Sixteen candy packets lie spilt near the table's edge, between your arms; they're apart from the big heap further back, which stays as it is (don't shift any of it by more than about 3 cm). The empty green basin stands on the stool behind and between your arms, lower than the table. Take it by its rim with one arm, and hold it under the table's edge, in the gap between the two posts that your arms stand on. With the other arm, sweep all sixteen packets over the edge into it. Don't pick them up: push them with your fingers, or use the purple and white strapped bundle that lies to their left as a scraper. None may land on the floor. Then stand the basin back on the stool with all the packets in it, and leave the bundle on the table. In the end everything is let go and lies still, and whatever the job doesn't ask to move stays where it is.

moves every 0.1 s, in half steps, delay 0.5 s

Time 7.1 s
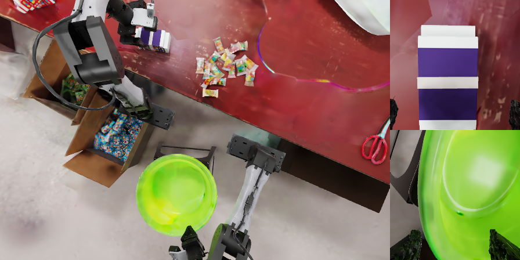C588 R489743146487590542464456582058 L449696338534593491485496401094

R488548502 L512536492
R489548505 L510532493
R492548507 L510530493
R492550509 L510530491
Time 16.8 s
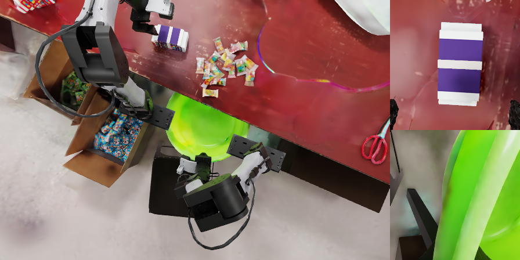C588 R502746227506587548508451587014 L463683343534594494481501402093

R491496486487502500490 L512548492498504501500
R493496485487502500490 L518572490498504501500
R495498485489500497490 L525580499500506500500
R502502485490498495490 L527572506502506499500
R504504486492498494490 L526568511504504501500
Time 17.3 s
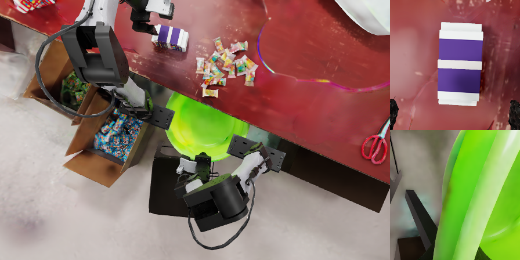C588 R501746228506587549508451587014 L463683343534594494481501402093

R502502487492498494490 L523562514
R502502487493498496490 L521556512
R501502489493498496490 L517542514
R500500492 L514536512
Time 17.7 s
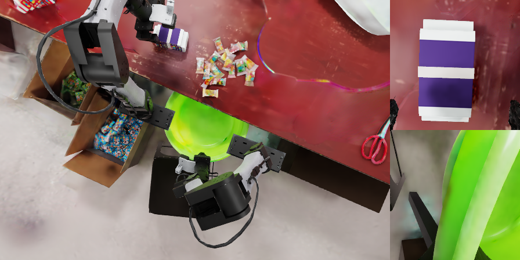C588 R500745228505588547510452587014 L464693339534594489479496402093

R498500494 L514532510
R497498497 L512532507
L514532504
L511530503
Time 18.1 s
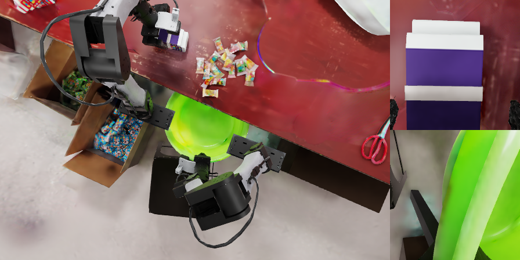C588 R501745227506589546509454588014 L466702339534594490479497402093

L513530502
L513530502
L511526503
L511520501
